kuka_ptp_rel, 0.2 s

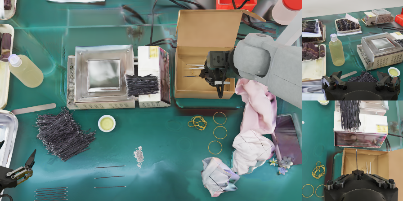R joints 54 48 -118 96 55 -15 -31, 507 -182 143, 15 27 -95, 99 2 16, 1. L joints 116 -68 -72 -137 -24 33 32, 300 322 215, 78 -24 -57, -29 -96 -1, 89. Camera 171 -24 1212, 24 -1 -97, -3 -100 0

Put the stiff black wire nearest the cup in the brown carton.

R: PTP_REL {A1 -2.47, A2 -0.65, A3 1.29, A4 -2.39, A5 -1.78, A6 0.58, A7 -0.40}
R: GRIP(0.0)
